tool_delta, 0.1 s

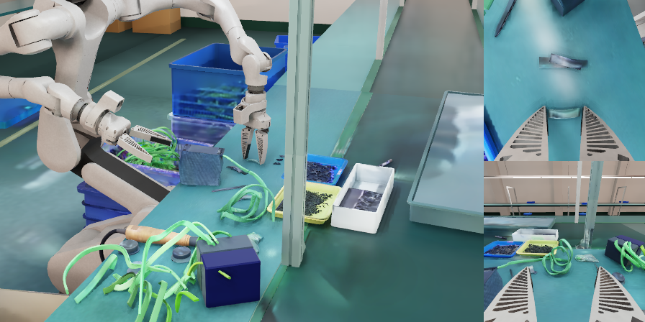R -236 624 1585, 89 37 -27, -29 0 -96, 119. L 42 800 1960, -2 100 -1, -76 -1 65, 64. Camera 820, 0 38 92, 100 0 0

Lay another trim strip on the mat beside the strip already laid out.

L511502489501507485506
